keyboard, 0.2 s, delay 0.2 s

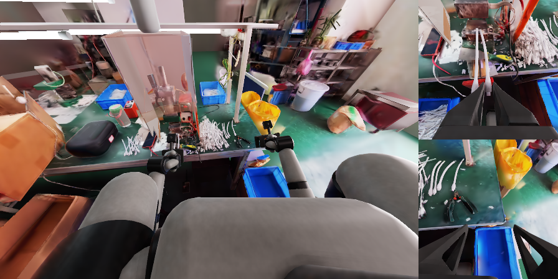R 338 518 504, 12 66 74, 98 -20 3, 89. L -177 522 401, -2 67 74, 100 -1 4, 17. Base. Camera 630, 0 72 70, 100 0 0

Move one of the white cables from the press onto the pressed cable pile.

L> a1 f1 x1
